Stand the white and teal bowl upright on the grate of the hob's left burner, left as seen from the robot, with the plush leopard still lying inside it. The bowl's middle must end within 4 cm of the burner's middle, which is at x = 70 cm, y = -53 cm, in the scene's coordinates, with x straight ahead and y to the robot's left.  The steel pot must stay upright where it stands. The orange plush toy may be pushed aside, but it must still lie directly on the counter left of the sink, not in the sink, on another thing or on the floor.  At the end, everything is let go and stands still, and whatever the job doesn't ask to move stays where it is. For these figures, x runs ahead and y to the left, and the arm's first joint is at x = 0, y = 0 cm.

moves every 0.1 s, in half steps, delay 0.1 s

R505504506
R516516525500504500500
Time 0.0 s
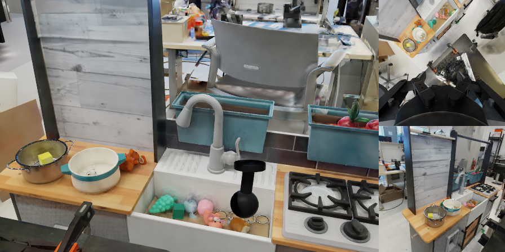C530 R429527359499600498554499416085

R531534552500508500500
R545556578500512500500
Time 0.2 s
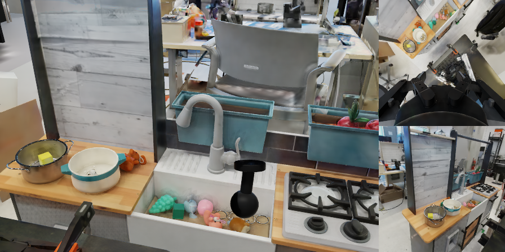C530 R431528361499600498552499415085

R555578598500514500500
R558604613500516500500
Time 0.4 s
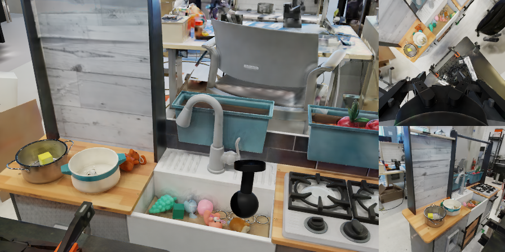C530 R435534369499600499549499413085

R557628624500518500500
R551650628500520500500
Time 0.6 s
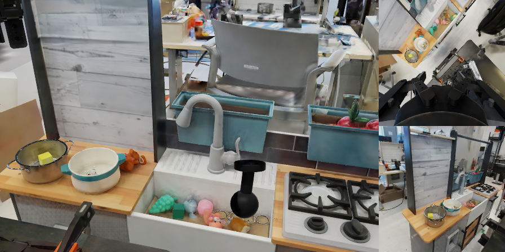C530 R441543379499600499544499410085

R543670625500522500500
R530688616500522500500
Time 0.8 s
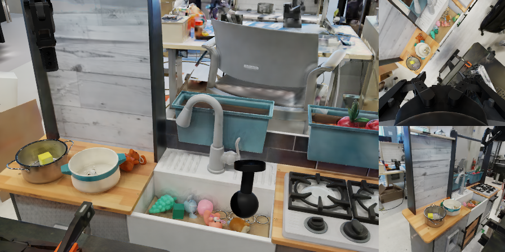C530 R446557391500600499538499408085

R515698603500522500500
R501702586500520500500
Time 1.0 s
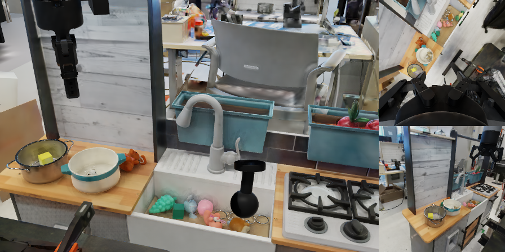C530 R449574402500600500532500405085

R492698569500520500500
R482686550500518500500
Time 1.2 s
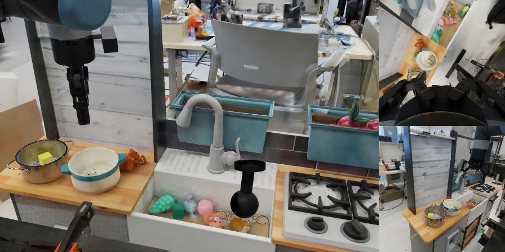C530 R449592410500600500525500403085

R477666534500516500500
R476640520498514500500
